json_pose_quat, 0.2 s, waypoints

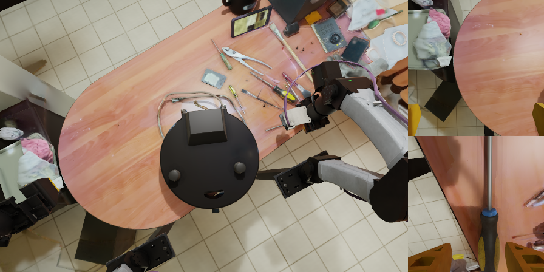R 167 -372 59, -4 1 -100, 99 -16 -4, 41. L 272 358 321, 49 2 -87, 1 -100 -2, 93. Camera 148 10 775, 16 -8 -98, -44 -90 0
{"right": {"position": [0.167, -0.372, 0.059], "rotation": [0.018, -0.762, -0.647, 0.010], "gripper": 0.041}, "left": {"position": [0.272, 0.358, 0.321], "rotation": [0.012, -0.968, -0.002, -0.253], "gripper": 0.093}}

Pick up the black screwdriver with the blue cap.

{"right": {"position": [0.178, -0.376, 0.040], "rotation": [0.005, -0.760, -0.650, 0.003], "gripper": 0.040}}
